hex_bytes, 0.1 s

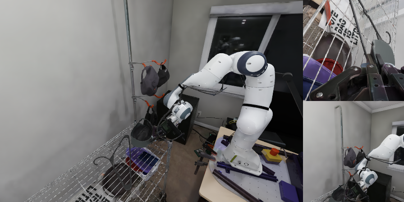R 1 640 569, -74 53 -41, -64 -75 18, 7. Camera 752, 0 51 86, 100 0 0

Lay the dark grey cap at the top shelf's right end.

800800800800800800FFE
